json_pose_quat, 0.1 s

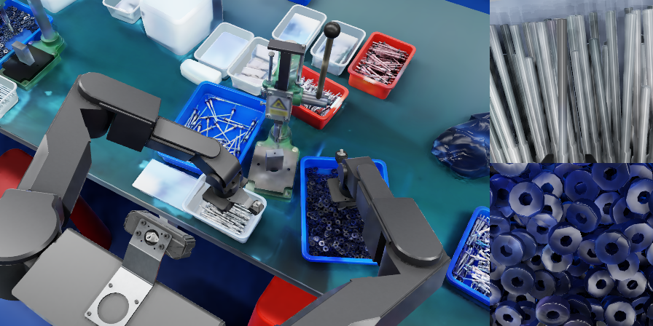R 553 -160 42, 1 0 -100, 62 -79 0, 22. L 398 96 49, 1 -1 -100, -99 10 -1, 14. Camera -81 -236 1137, 47 27 -84, 50 -86 0
{"right": {"position": [0.553, -0.160, 0.042], "rotation": [0.001, -0.945, -0.327, -0.004], "gripper": 0.022}, "left": {"position": [0.398, 0.096, 0.049], "rotation": [0.002, -0.671, 0.741, -0.007], "gripper": 0.014}}

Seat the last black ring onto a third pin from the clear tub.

{"right": {"position": [0.553, -0.162, 0.038], "rotation": [0.001, -0.946, -0.325, -0.001]}, "left": {"position": [0.399, 0.097, 0.045], "rotation": [-0.001, -0.672, 0.741, -0.004], "gripper": 0.013}}
